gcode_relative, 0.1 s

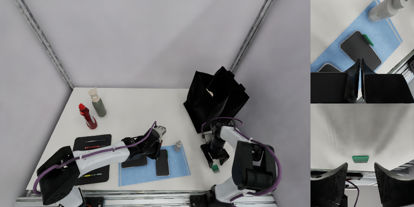R 179 -364 26, -19 -6 -98, 21 -98 2, 60. L 221 -58 71, 32 -55 -77, -55 -77 32, 0. Camera -49 -19 842, 62 -3 -79, -2 -100 2

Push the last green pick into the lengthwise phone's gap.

T1 G91 G1 X-0.3 Y0.2 Z-0.7 A0.0 B0.0 C0.0 S60.3
